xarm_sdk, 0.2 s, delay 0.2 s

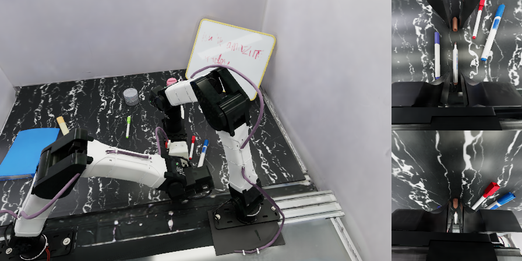R 280 -120 13, 6 -1 -100, -5 -100 1, 28. L 139 -112 19, 76 -3 -65, -5 -100 -2, 28. Camera -304 -102 765, 66 -10 -75, -15 -99 0
right.set_servo_cartesian([280.2, -119.8, 13.4, 179.5, -3.5, -2.6])
right.set_gripper_position(269)
left.set_servo_cartesian([139.3, -111.8, 19.4, -178.3, -49.2, -4.2])
left.set_gripper_position(266)

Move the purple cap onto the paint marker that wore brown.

right.set_servo_cartesian([286.9, -115.9, 34.8, 181.5, -7.0, -2.8])
right.set_gripper_position(285)
left.set_servo_cartesian([139.5, -114.5, 40.1, -182.9, -49.4, -0.8])
left.set_gripper_position(294)
